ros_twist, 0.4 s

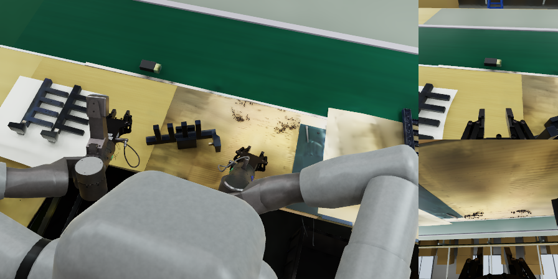R 440 -66 117, 77 -13 -63, 18 98 1, 31. L 434 323 170, 89 14 -42, 15 -99 -1, 32. Camera -1 -49 1025, 44 12 -89, 25 -97 0

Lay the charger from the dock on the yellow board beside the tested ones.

right_twist: {linear: {x: 0.006, y: -0.118, z: -0.012}, angular: {x: 0.04, y: 0.16, z: -0.33}}
right_gripper: {position: 0.032}
left_twist: {linear: {x: -0.016, y: -0.112, z: -0.001}, angular: {x: 0.02, y: -0.07, z: 0.22}}
left_gripper: {position: 0.032}
